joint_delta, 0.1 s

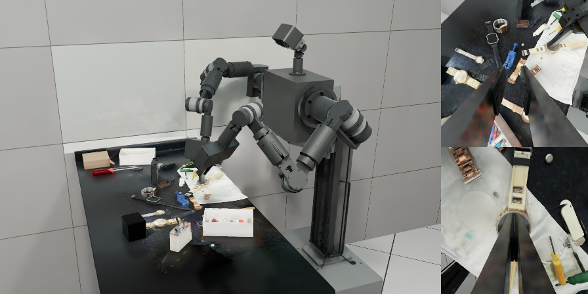R joints 4 110 130 43 -46 48 5, 428 10 34, 17 17 -97, 70 -71 0, 0. L joints -134 -78 123 -108 -51 98 7, 483 200 150, 28 -54 -80, -88 -47 1, 17. Camera 946 1680 811, -32 -88 -34, -94 34 0

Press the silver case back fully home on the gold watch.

R499503497500498496502500 L500500500500500500500499
